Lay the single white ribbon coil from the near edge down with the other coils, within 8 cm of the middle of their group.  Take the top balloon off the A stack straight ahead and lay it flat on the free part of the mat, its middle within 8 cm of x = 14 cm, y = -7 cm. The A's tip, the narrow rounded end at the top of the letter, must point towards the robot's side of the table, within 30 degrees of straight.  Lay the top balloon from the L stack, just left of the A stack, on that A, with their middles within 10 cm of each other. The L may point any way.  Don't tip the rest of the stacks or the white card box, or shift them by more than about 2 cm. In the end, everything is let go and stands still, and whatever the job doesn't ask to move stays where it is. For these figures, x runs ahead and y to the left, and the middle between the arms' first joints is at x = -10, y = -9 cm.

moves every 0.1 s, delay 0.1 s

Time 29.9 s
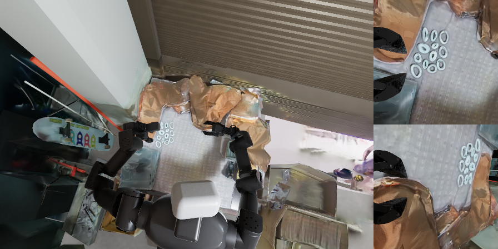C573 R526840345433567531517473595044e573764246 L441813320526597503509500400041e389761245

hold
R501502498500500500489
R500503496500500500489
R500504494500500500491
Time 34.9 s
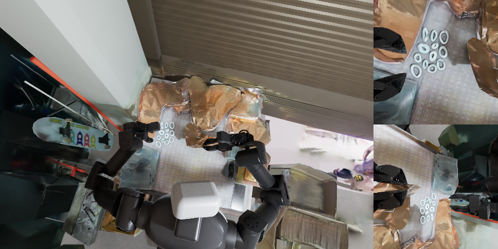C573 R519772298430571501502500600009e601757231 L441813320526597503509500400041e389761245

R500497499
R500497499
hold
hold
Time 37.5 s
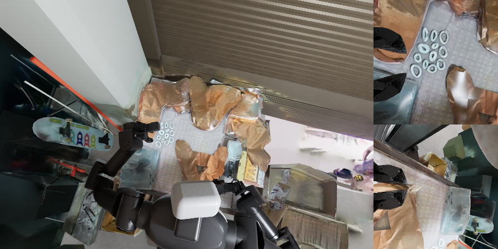C573 R514816242425566499493493600009e606754170 L441813320526597503509500400041e389761245

R498500493e500497497
R500501498
hold
hold
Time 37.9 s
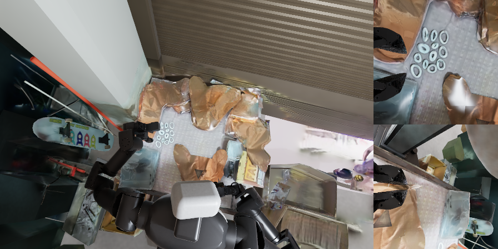C573 R513816239424565499493494600009e607753168 L441813320526597503509500400041e389761245

hold
R499508497499499500492e498502500
R497526488498498501492e494506499
R493545475497496501492e489510496
R490556462496495500492e487512495
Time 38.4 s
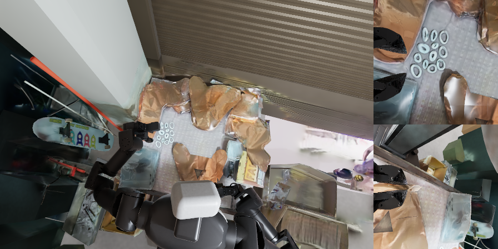C573 R512822236424565496490494599009e605754168 L441813320526597503509500400041e389761245

R488550458495494501492e487511496
R490533466496495501492e491508498
R496514485498498500492e496504500
R498503497
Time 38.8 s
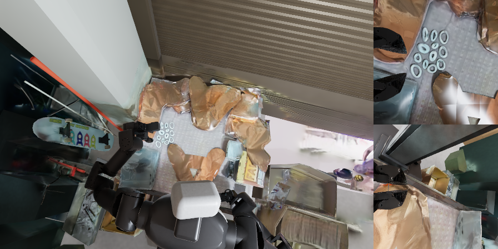C573 R509839222424564488483499599009e601758166 L441813320526597503509500400041e389761245

hold
hold
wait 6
R500500500500500500522
R500500500500500500522
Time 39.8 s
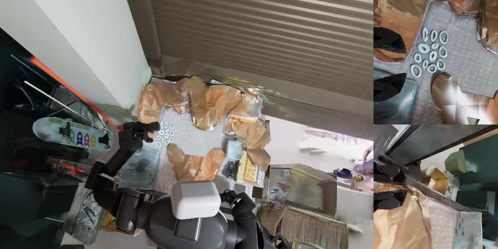C573 R509839222424564488483499599010e601758166 L441813320526597503509500400041e389761245

R500500500500500500518
R500500500500500500507
hold
hold
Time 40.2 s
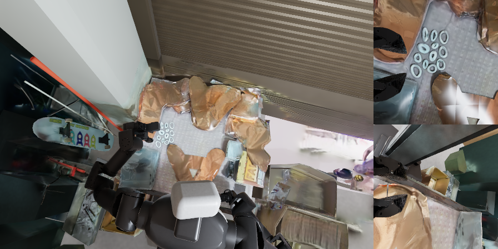C573 R509839222424564488483499599029e602757166 L441813320526597503509500400041e389761245

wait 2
R518485505
R535471511
R546466516
R545466514
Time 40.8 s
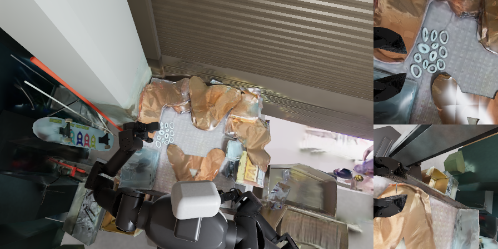C573 R517832224424564487484500599029e608751168 L441813320526597503509500400041e389761245

R545466513
R544466513
R544466514
R544467513
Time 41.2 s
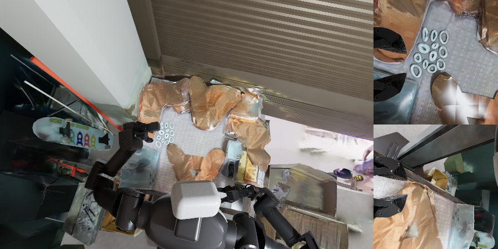C573 R533819229424563488484500599029e618735172 L441813320526597503509500400041e389761245

R528482507
R510496503
hold
hold
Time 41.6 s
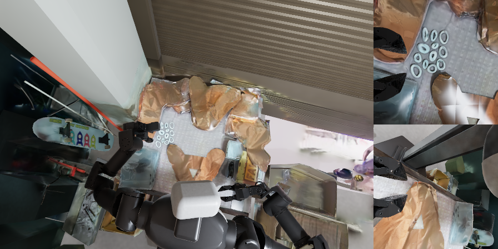C573 R544811232424564488483499599029e621727171 L441813320526597503509500400041e389761245

hold
L499501501e500500500
L495506503500502501500e499500499
L489512506501504501500e498500497
L484517508501505501500e497499495
L480522508501506501500e497499495
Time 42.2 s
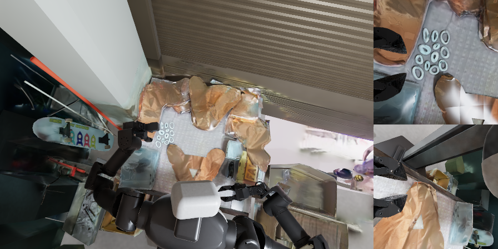C573 R544811232424564488483499599029e621727171 L439816322525597503504502400041e389761244

L478525508502507500500e496499494
L477527506502508499500e496499493
L476526505502508498500e496499493
L478525504503507496500e496498493
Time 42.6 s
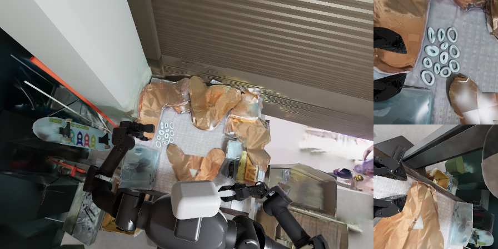C573 R544811232424564488483499599029e621727171 L431826325527596503491505401041e388761242

L480522503503506495500e496498493
L482519500503505494500e496498493
L484515500504505493500e496498493
L486512498504504494500e496498493
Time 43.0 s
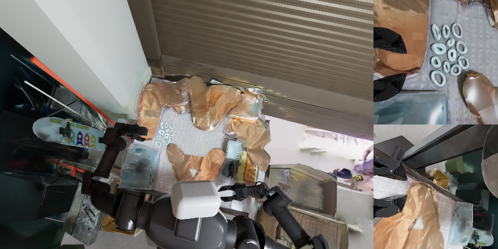C573 R544811232424564488483499599029e621727171 L425833327535593505482512402041e386760239

L488508498504502494500e497499494
L492505498503501495500e498499495
L494503499e499499497
L497501500e499499499
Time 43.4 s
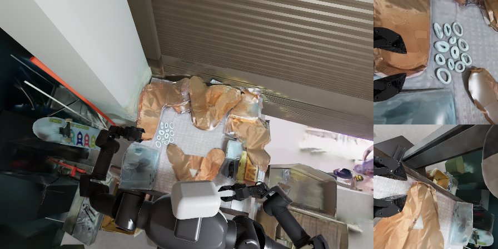C573 R544811232424564488483499599029e621727171 L421836326543590508480519404041e385760238

hold
hold
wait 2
L501502500
L502503500501501500500
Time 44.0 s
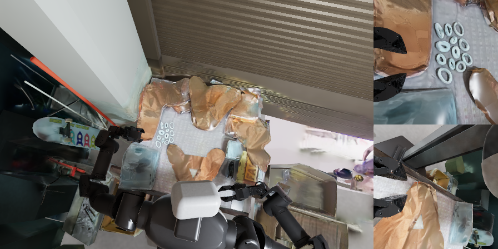C573 R544811232424564488483499599029e621727171 L421836326543590509480519404041e385760238

L503504500
L503505500
L503505501
L502505501
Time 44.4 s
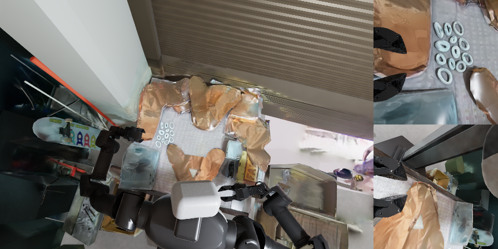C573 R544811232424564488483499599029e621727171 L422838326543590509479520404041e385760238

L501505500
L500505499
L500505500
L500505500
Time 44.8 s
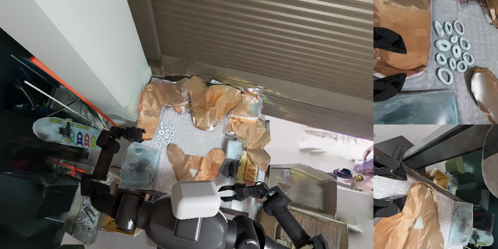C573 R544811232424564488483499599029e621727171 L422840326543590509479520404041e386761238

L501505500
L501505500
L501505500
L500505500
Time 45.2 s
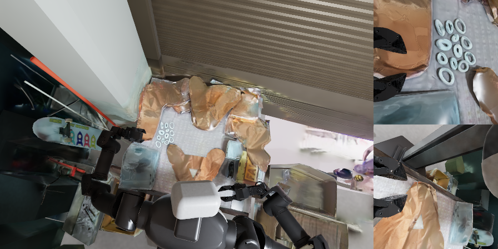C573 R544811232424564488483499599029e621727171 L422841327543590509479520404041e387761239

L500505499
L500505499
L500500500
hold
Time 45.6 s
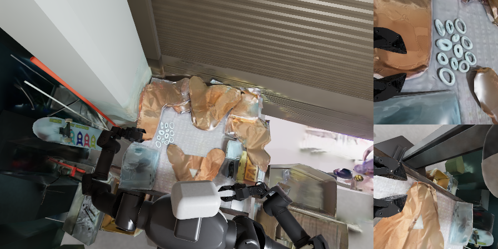C573 R544811232424564488483499599029e621727171 L422842327543590509479520404041e387761239

hold
hold
L500501498500500500492
L499502496500500500492
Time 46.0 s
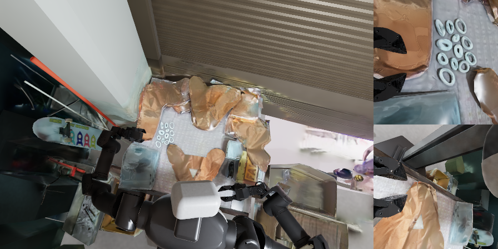C573 R544811232424564488483499599029e621727171 L422842327543590509479520404040e387761239

L499502495500500500494
L499502496
L499503496500500500487
L499503494500500500488
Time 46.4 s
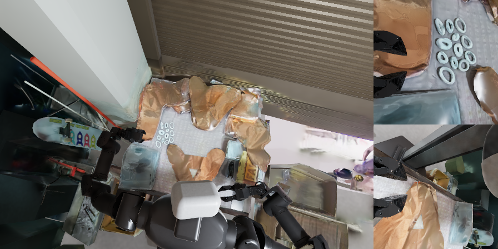C573 R544811232424564488483499599029e621727171 L422842326543590510479520404032e386761238

L499504493500500500491
L499504495
L499504495499500500487
L499504493499500500487
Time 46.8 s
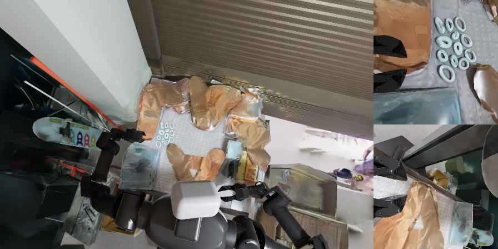C573 R544811232424564488483499599029e621727171 L421842325543590510479521405021e386761237

L498505493499500500490
L499504495500500500495
L499504496500500500488
L499504497499500500488
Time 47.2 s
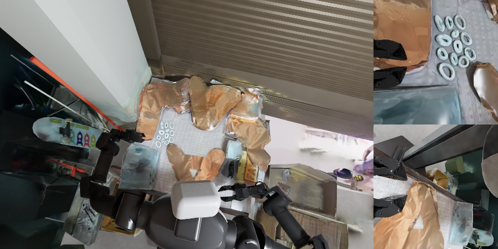C573 R544811232424564488483499599029e621727171 L421842324544589510479521405011e385761236

L499504497499499500490
L499504497499499501490
L499504497499500501490
L499504497
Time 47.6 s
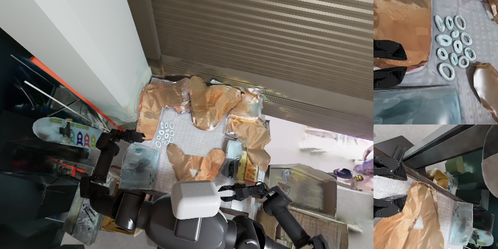C573 R544811232424564488483499599029e621727171 L421842324543589510479521405011e385761236

L499504497
L499504497
L499504497
L499504497
L499504497
L499504497
L499504497
L499504497
L499504497
L499504497
L499504497
L502485501
L505466505
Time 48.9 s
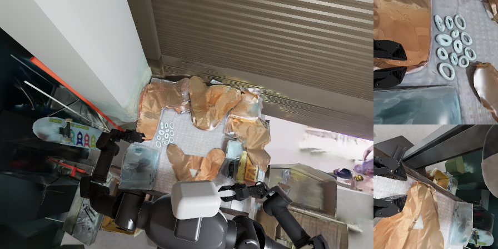C573 R544811232424564488483499599029e621727171 L421842324543590510479521405011e385761236

L507453511
L507452511
L507453510
L507453511
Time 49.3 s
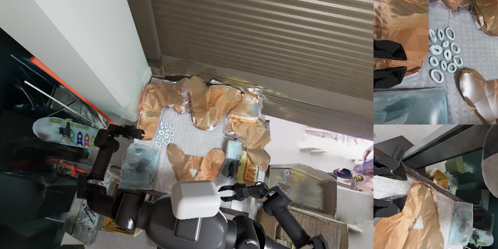C573 R544811232424564488483499599029e621727171 L424825326543590508479519404010e383757237

L507452512501501500490
L507452512
L507452513
L507452512
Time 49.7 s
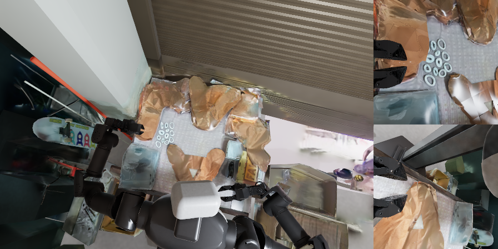C573 R544811232424564488483499599029e621727171 L426809329543590507478518404010e381754240

L509451512501501500490e491475518
L511452511e489470519
L512455510
L516456508
